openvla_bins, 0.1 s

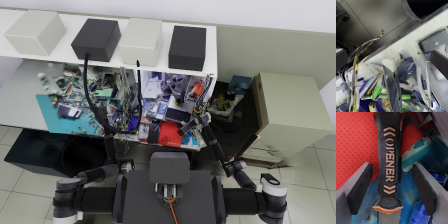R 115 136 1367, -22 29 93, 77 -54 35, 38. L -413 157 1282, -1 55 83, -74 -56 37, 82. Camera 1244, 0 -53 -84

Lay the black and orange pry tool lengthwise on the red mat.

128 128 128 128 128 128 106 128 128 128 128 128 128 255
